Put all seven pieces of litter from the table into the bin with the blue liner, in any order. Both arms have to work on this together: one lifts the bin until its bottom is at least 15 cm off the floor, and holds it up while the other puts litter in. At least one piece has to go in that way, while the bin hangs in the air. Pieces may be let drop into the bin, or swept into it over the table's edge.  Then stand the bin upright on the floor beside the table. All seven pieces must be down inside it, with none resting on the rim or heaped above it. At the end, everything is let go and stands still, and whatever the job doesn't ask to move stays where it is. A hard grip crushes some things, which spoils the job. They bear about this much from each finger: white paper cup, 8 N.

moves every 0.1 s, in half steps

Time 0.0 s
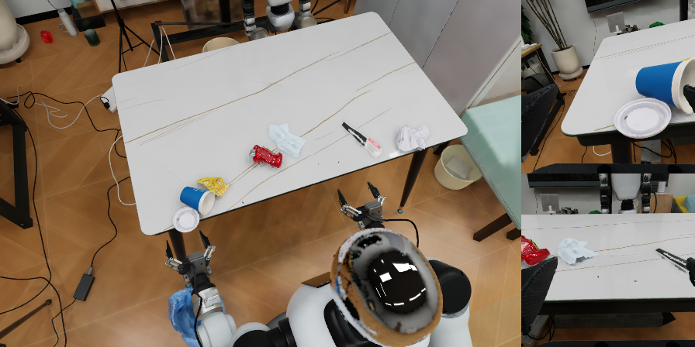C561 R574765387471504596596500529102e620759225 L441765346459506591589524539102e505770194

L498496531494510504493
L497494560488518511493
L493486565489518513495e371532533
L493490565487520513500e367520539
L494494570485524514500
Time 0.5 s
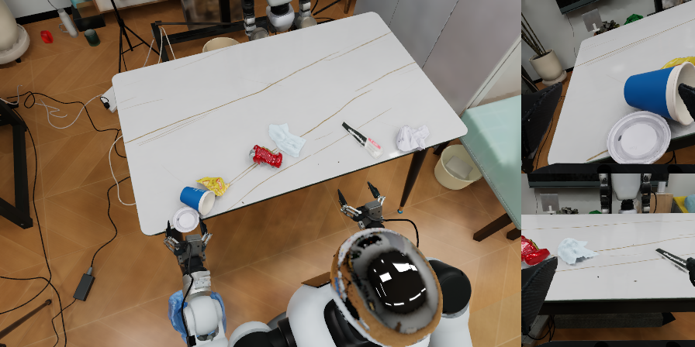C561 R574765387471504596596500529102e620759225 L440764360473513595591535521096e481776202

L492492556487518513500
L492496556486520512500
L495496566482526515500
L490494543490516511500
L494498538488516511500
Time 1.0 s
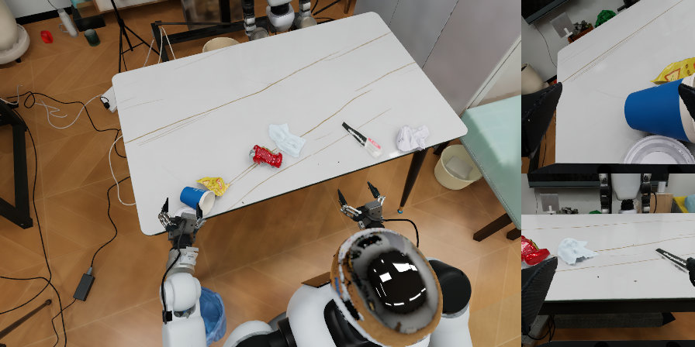C561 R574765387471504596596500529102e620759225 L440763374489522597588547500096e455774215

L500502551480524515500
L490494556479528518500e374432562
L492502550480528517500e384420557
L491504541479526518500
L494504536479526518500
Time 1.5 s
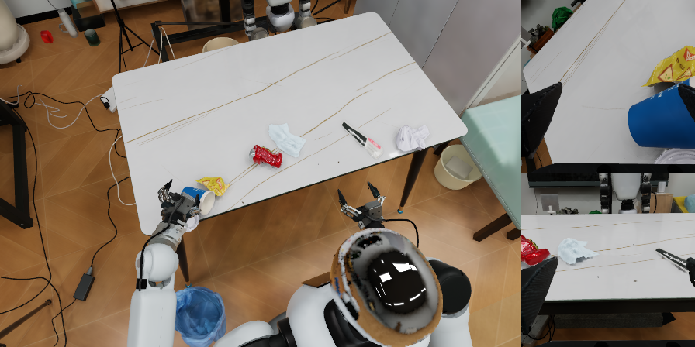C561 R574765387471504596596500529102e620759225 L440763385508539592576557469096e429759230

L494502532479526518500
L493502527479526518500
L493502523479528518500
L493504521479528518500e465456568
L491504516479526518500
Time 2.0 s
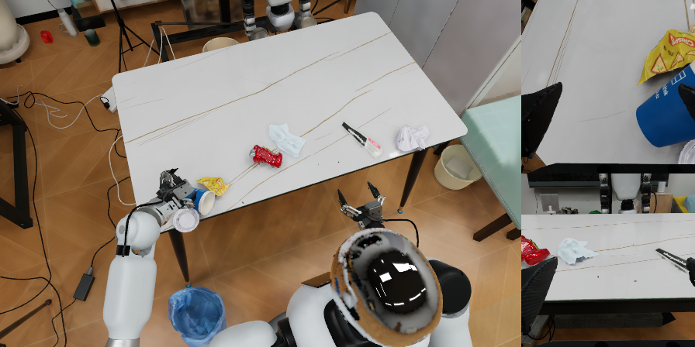C561 R574765387471504596596500529102e620759225 L441764391522557580557559443096e417745244

L494502513479524518500
L496502511479526518500
L499502510479526518500
L496504507479526518500
L501504504480526517500
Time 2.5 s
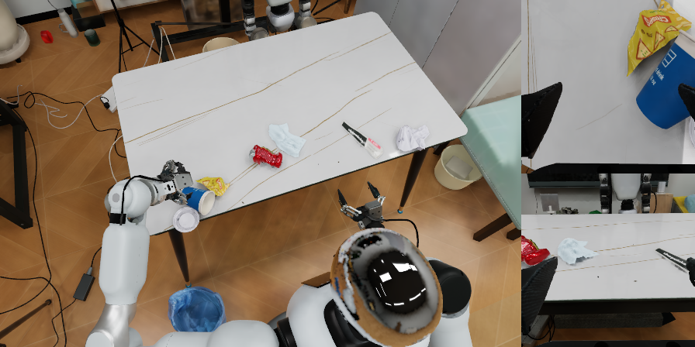C561 R574765387471504596596500529102e620759225 L441766392528575560529553420096e414741264

L499504502480526517500
L500504500479526518500e496456564
L499506496479526518500e496446558
L499506491477526518500
L501510490477526518500
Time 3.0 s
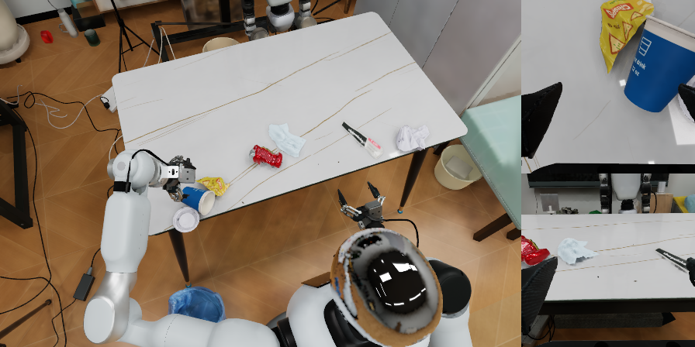C561 R574765387471504596596500529102e620759225 L443768390526590535497537407096e414729281

L501508490479526518500
L498508487479524520500
L499508485479526520500e508388539
L501508485479524518500e515398539
L496506488482520517500
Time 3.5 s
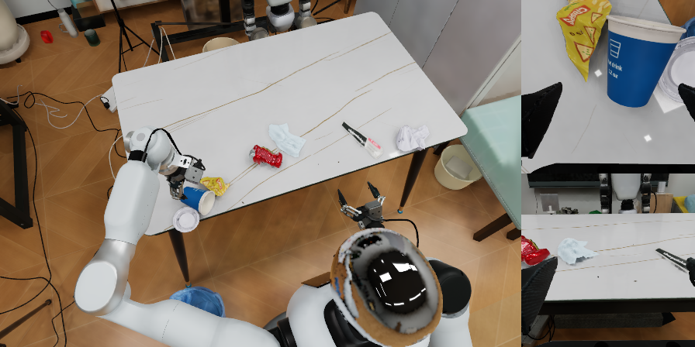C561 R574765387471504596596500529102e620759225 L444770387516598512470517406096e416705291

L497504489487516515500
L497504489487514513500
L500504487486516512500
L502506488486518512500
L498502493491510508500
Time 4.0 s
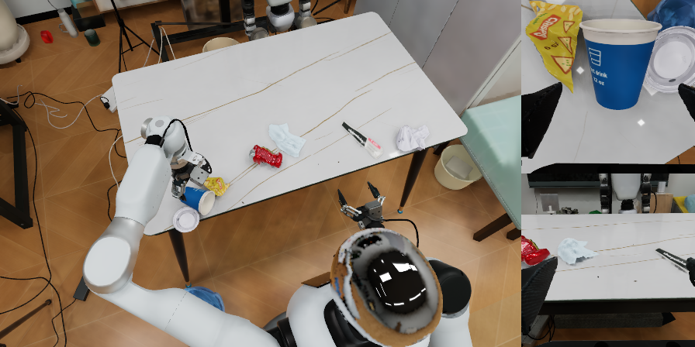C561 R574765387471504596596500529102e620759225 L445772384508600499456503410096e421693298

L495500496e507480504
L496498501
L497498501
hold
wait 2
L499530502
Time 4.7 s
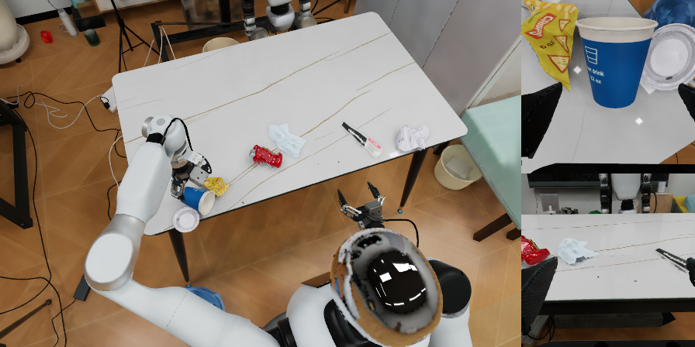C561 R574765387471504596596500529102e620759225 L444772384506600498456501410096e422691299

L501560504502496501500
L501560498
L502544494e507486504
L501536498e508478507
L499542497
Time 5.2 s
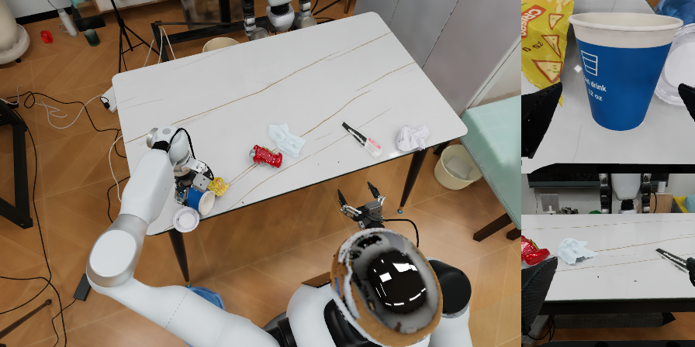C561 R574765387471504596596500529102e620759225 L444784384506600499458502409096e422691300

L501546496
L501540496
L501530496e508490509
L503516499e510480509
L500508500
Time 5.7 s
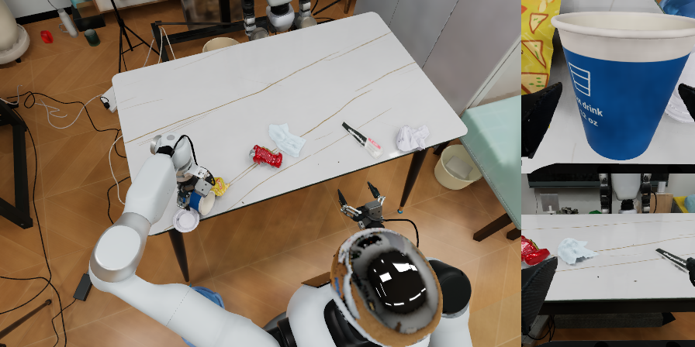C561 R574765387471504596596500529102e620759225 L444792384506600499457501410096e423691301

L500502500500500500495
L501502498500500500495
L501502498500500500495
L501502498500500500495
L498502499500500500495
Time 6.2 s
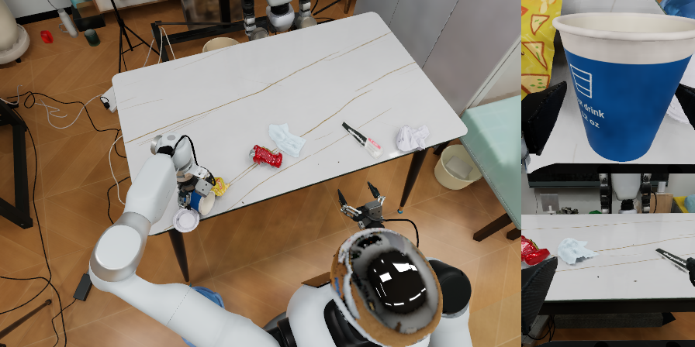C561 R574765387471504596596500529102e620759225 L445792384506600499457502410088e423691302

L498502499500500500495
L500500500500500500495
L500500500500500500495
L500500500500500500495
L500500500500500500495
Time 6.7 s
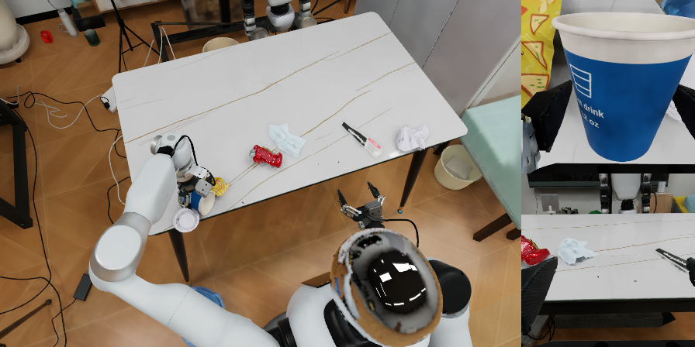C561 R574765387471504596596500529102e620759225 L445792384506600499457502410081e423691301

L500500500500500500495
L500500500500500500495
L500500500500500500495
hold
hold
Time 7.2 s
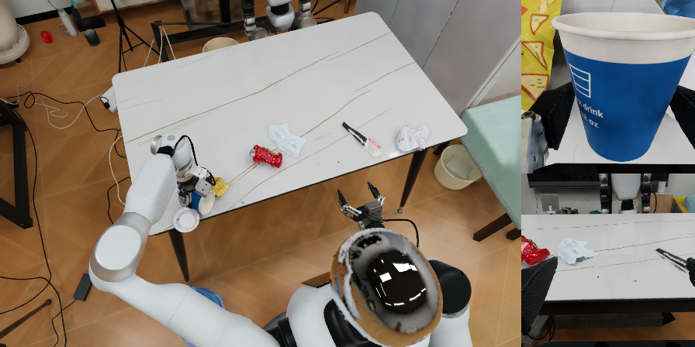C561 R574765387471504596596500529102e620759225 L445792384506600499457502410074e423690301

hold
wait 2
L500470500
L500440500
L501402504
L501386503e516440489
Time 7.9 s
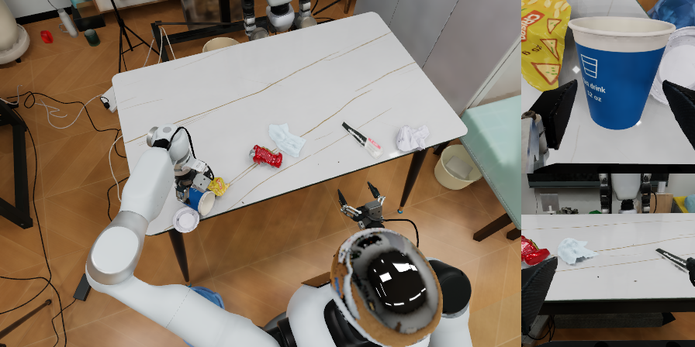C561 R574765387471504596596500529102e620759225 L445779383506600498457501410074e424686300

L501426504e515456494
L499476504
L501506496
hold
hold
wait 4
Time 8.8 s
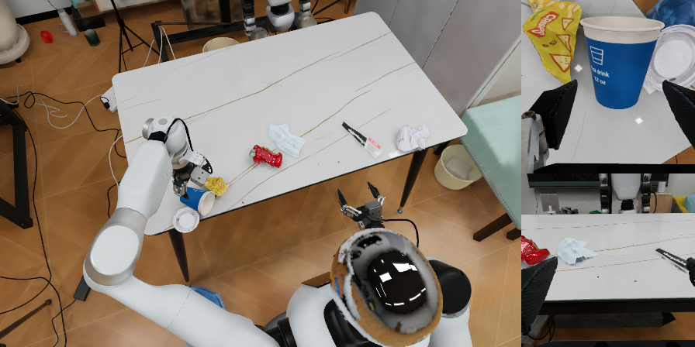C561 R574765387471504596596500529102e620759225 L445772384506600499457502410074e425681299

L499504497498500499521
L497508495496502501521
L499526497497500501515e511488510
L500540500e511488510
L497548497
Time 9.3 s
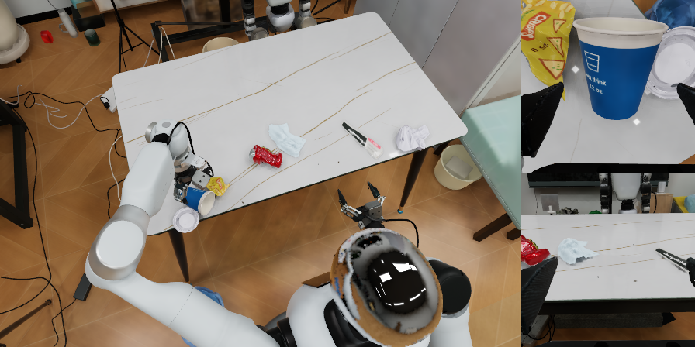C561 R574765387471504596596500529102e620759225 L445778383506600498457500410094e427680301

L500546500
L501540498
L501532498
L500526500e508494509
L500522500e510492509
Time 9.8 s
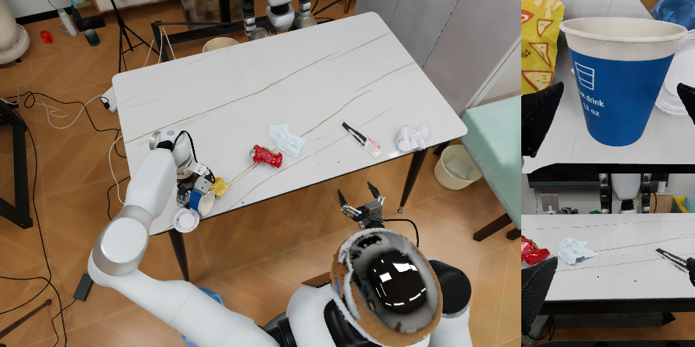C561 R574765387471504596596500529102e620759225 L445787383506600497457500410094e427682302

L499516502
L499508502
L498512499
L497514501
L500516500
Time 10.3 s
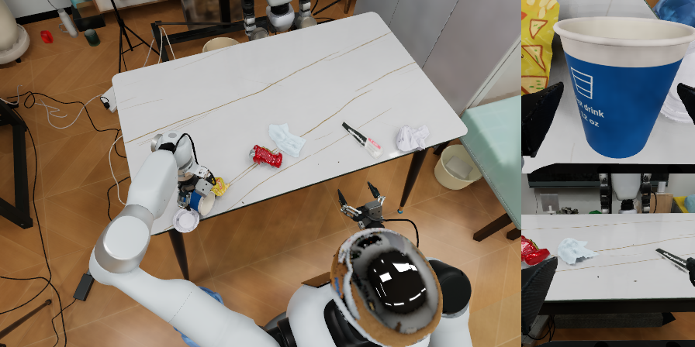C561 R574765387471504596596500529102e620759225 L445790383506600497457500410094e428682303

L499510502e507494504
L499506502e507490504
L497500501500502500495
L497498501501500498495
L499498504502500501495
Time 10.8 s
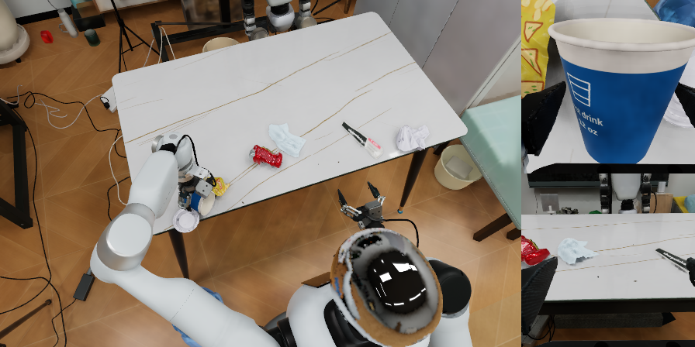C561 R574765387471504596596500529102e620759225 L445792383506600497457500410090e428682304

L497498503502500501495
L497498501500500500495
L497500501500500500495
L499500502500500500495
L500500500500500500495
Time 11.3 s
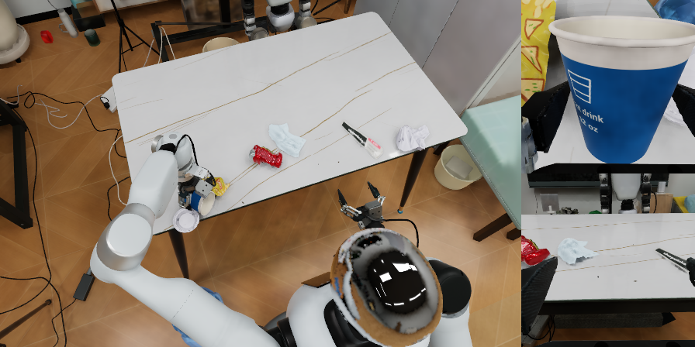C561 R574765387471504596596500529102e620759225 L445792383506600497457500410082e428681304

L500500500500500500495
L500500500500500500495
L500500500500500500495
L500500500500500500495
L500500500500500500495
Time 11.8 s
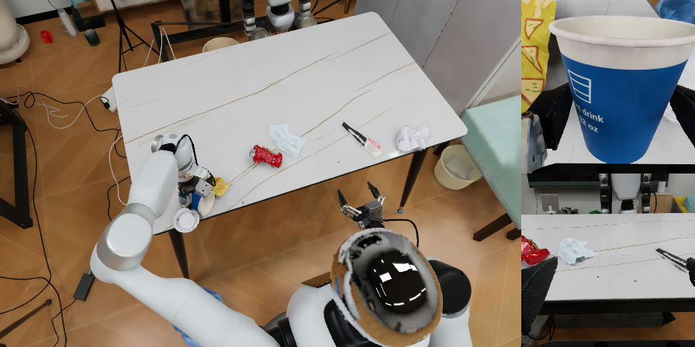C561 R574765387471504596596500529102e620759225 L445792383506600497457500410075e428681304

hold
hold
hold
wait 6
L500500500500500500504
hold
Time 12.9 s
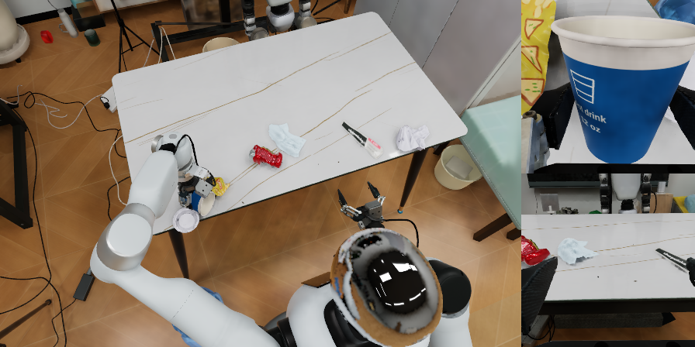C561 R574765387471504596596500529102e620759225 L445792383506600497457500410074e428681304

hold
hold
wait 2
L500500500500500500495
L500500500500500500495
L500500500500500500495
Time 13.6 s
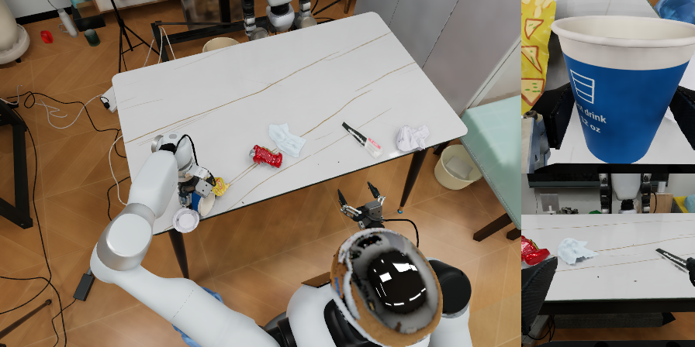C561 R574765387471504596596500529102e620759225 L445792383506600497457500410072e428681304

hold
hold
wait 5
L500470500
L500440500
L501404504
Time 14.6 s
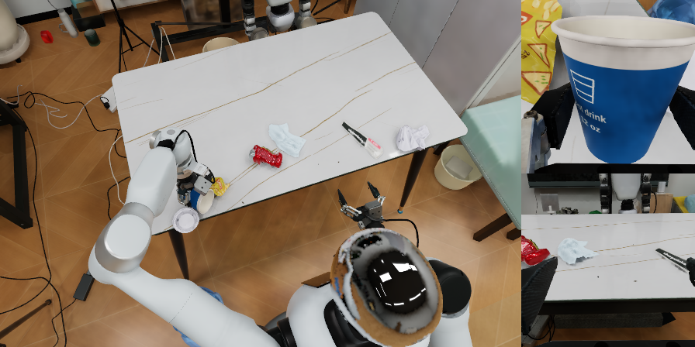C561 R574765387471504596596500529102e620759225 L445787383506600497457499410072e429679303

L501388503
L498426506
L498476506
L499504496
L501502498
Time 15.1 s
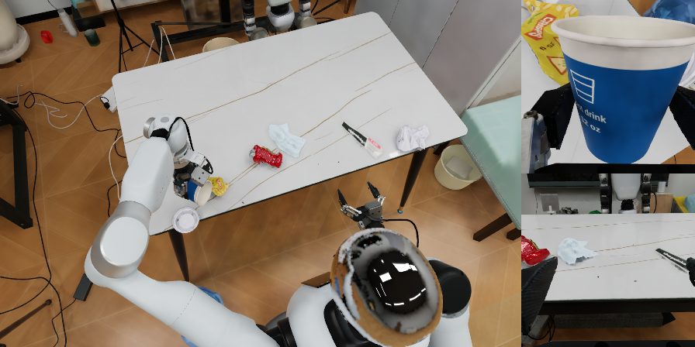C561 R574765387471504596596500529102e621759226 L445772383506600497457500410072e429674299

L501502498
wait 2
L491500470497498497500
L481500441492496493500
Re555494518 L477498429490496492500
Re572492524 L488498458496500494500e499480477
R496502499 L491498457496500494500e502476475
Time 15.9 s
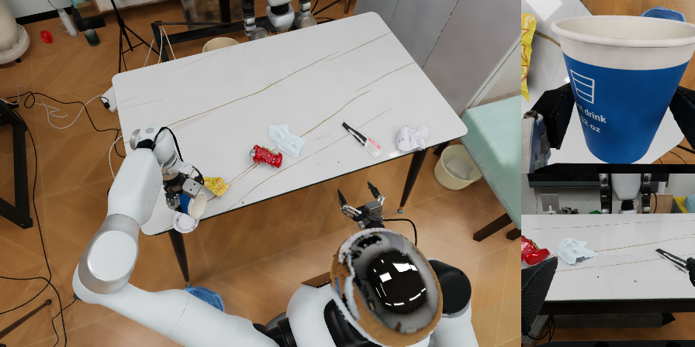C561 R574765387471504596596500529102e627758228 L441773372511599492459498409072e426673293

L483498442491498495500
Re568490529 L478502427490496492500
Re588488539 L487502456494496494500
R497502497 L490506459496498494500e502482480
L486510445494498494500e502478473
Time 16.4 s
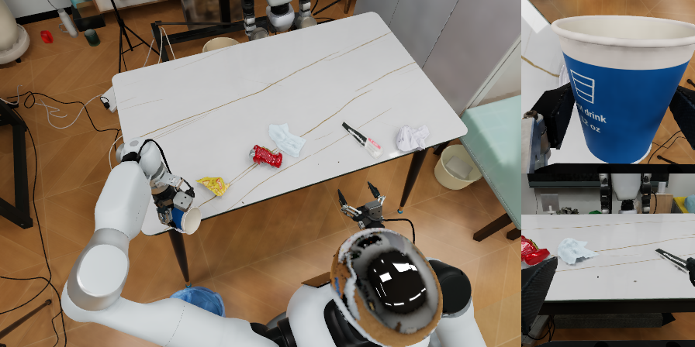C561 R574765387471504596596500529102e636757231 L437774357518597486461494408072e424671284

Re568488537 L479512430489494494500
Re582486546 L488508458495496496500
L491516463497498497500
L489524450496496494500e499492479
Re541492528 L483534436492494493500e498494474
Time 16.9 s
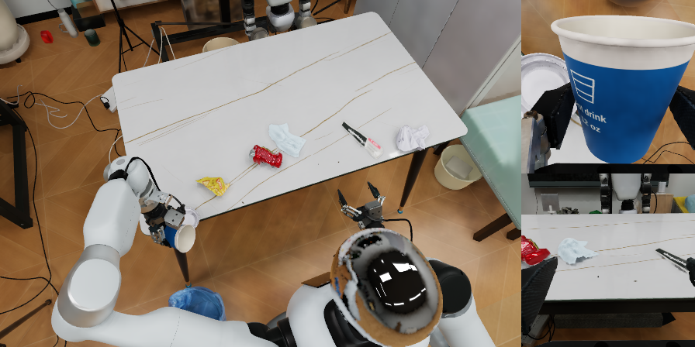C561 R574766387471504596596500529102e643756235 L433778343523595481464490407072e422671277

Re546490532 L490518461495496496500
L492526468497496497500
L490538459497494497500e495504484
L486550445493492496500e492508480
L493530464497496497500
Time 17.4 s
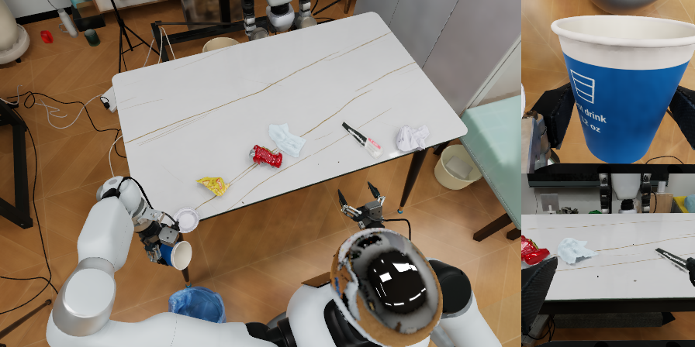C561 R574766387471504596596500529102e648755239 L430787332527594478469487406072e420673273

Re520496517 L494534473499496497500
Re520496515 L494548467499494497500e492514491
L491562457497492497500
L495542469497496497500
L497542476497496497500
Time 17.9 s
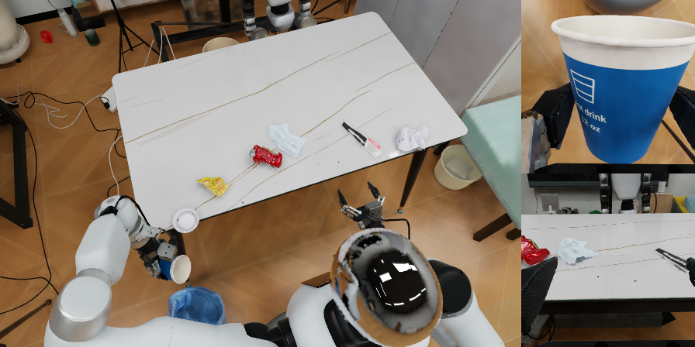C561 R574766387471504596596500529102e650754240 L429798325530593478473486405072e418677270

L495554477500494500500
L494568467498492499500
L499544477498494499500
R507506530494496494460 L497546482498494499500e486532491
R515512557490494486460 L497558484500492500500e484540491
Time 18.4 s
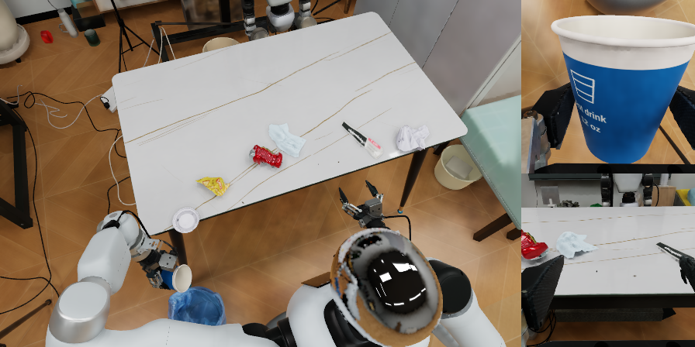C561 R575768390470509595595498531084e652756244 L428812319532592479478485404072e415683269

R519504571491492482466 L497572476500490500500
R513502549494496487485 L498546487
R515504549494496487495 L497546489500496500500
R517514558488494486500 L495560490502494501500
R523510571487492483500 L496572480500492500500e491542503
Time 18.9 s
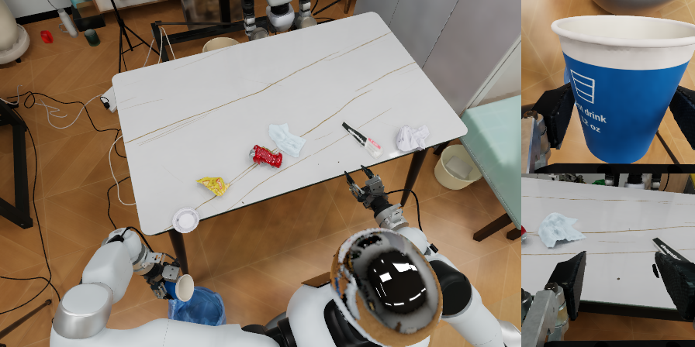C561 R578770403466521592593491536059e657763259 L428825315533592481483486402072e413690270

R517506550491496489500 L497548489500494500500e492532498
R518506548491496489500 L498550493501494503500
R517516552483494486500e541490592 L498560499503492503500
R526510563484496484500e550474609 L500572487501492503500
R521506545489498488500 L496550494
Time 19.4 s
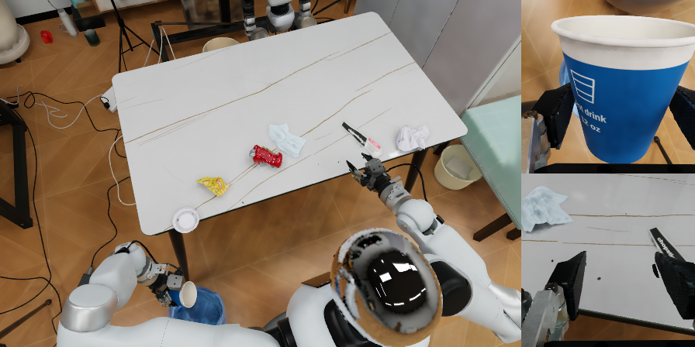C561 R582773417464537586589485543059e667762283 L428842312534593484490487401072e411699273

R520508542489498490500 L497550497501496503500
R519514546483496488500e537456586 L497562501503494503500
R524512556482496486500e552422604 L499574489501492503500e499548516
R522508541489498490500 L498550493e498538506
R522512537488498492500 L498548499501494503500
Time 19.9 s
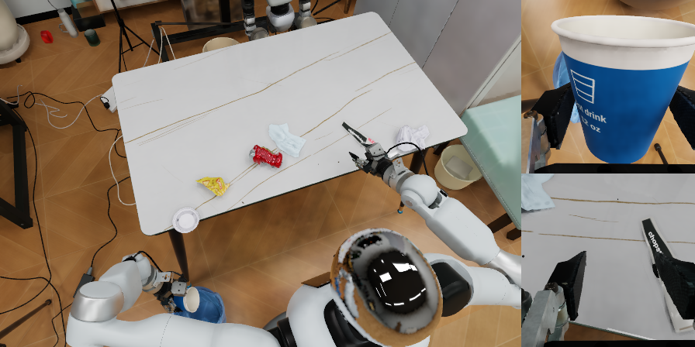C561 R585776426465552578586484549059e674750302 L429856311533593487495488401072e411708277

R517518537480496489500e534398581 L498562506503492503500
R524512548479498487500e532376595 L501574498501492503500
R522508537487500489500 L498550499
R522510535486500491500 L497550501503496503500
R518516533480498491500e501352574 L498564506505494504500e505548510
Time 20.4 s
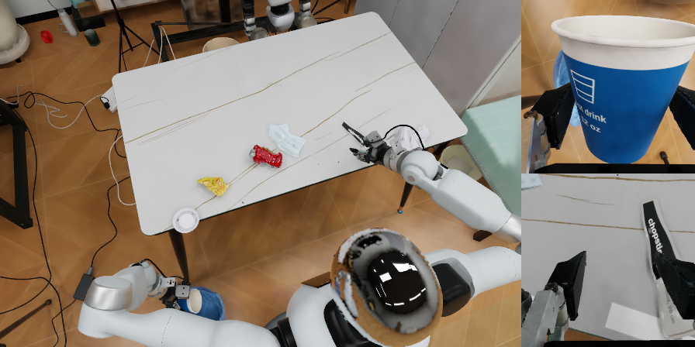C561 R587780433467567567583487554059e678726320 L429871311532594491501491400072e413717283

R525512544480498489500e477252596 L501574496503492503500e509560511
R525508533489500490500 L498548499501494503500
R529514528487502489500 L498546506501494504500
R518520523478500491500 L499560510503494505500
R520506540478498489500e431394564 L504574501503494503500
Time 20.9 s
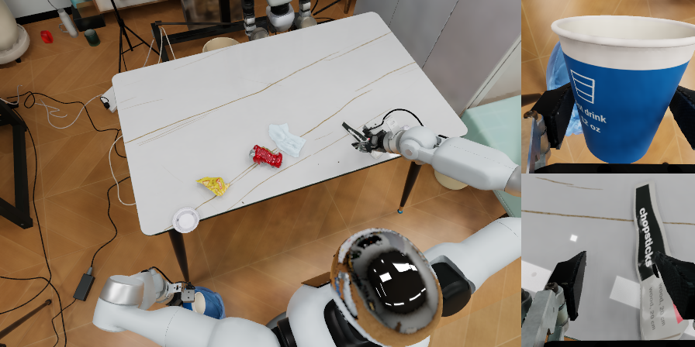C561 R590783439471578555581489557059e671689336 L430885311531595494507492401072e415728286

R517504531487500494500e446424541 L498548499503494503500e510542501
R520506530487500494500 L497546503503494503500e511542497
R518518523479500493500 L498560508503494503500
R520508536480500491500e422442552 L502570501503494503500
R516502528487500494500e431446538 L499548504503496503500
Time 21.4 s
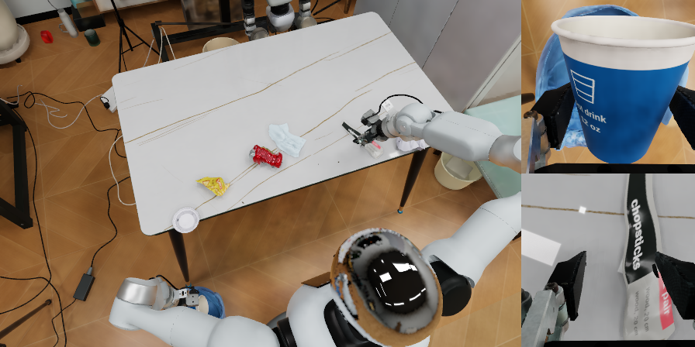C561 R593786446475589539579495561059e654672349 L431901310529596498512495401072e420742288

R519502525492500493500 L494538504501496503500
R513508517489502496500 L499536508503496503500
R511504518489502496500e442472529 L503536505503496503500
R506498519492500498500e437466526 L499528502
R511500516495500496500 L498522506
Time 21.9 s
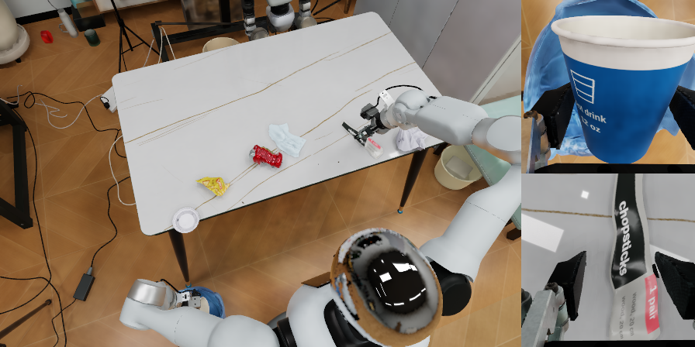C561 R595787449478592531579498561059e641665355 L431909310527596500515496401072e424749289

R511504510495500496500 L499518508502498501500e509520492
R506502508494500498500e455482515 L500516506e505518491
R503500509e446478516 L499516502
R509500511497500497500 L497514503501498503500
R511504506495500496500 L503514505
